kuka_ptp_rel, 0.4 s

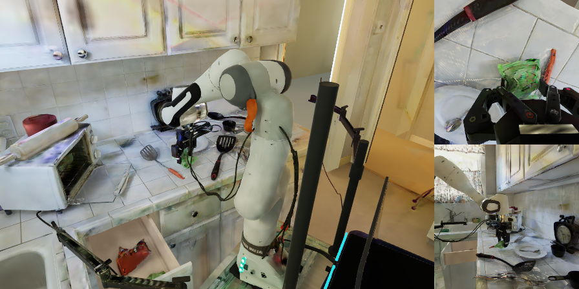R joints 4 -2 -21 -133 -1 132 -16, 482 -145 37, 0 1 -100, -1 100 1, 70. Camera -324 661 721, 54 -70 -47, -79 -61 0

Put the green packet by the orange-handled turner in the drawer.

PTP_REL {A1 0.44, A2 -2.60, A3 0.81, A4 0.37, A5 -1.05, A6 -2.85, A7 0.62}
GRIP(29.4)
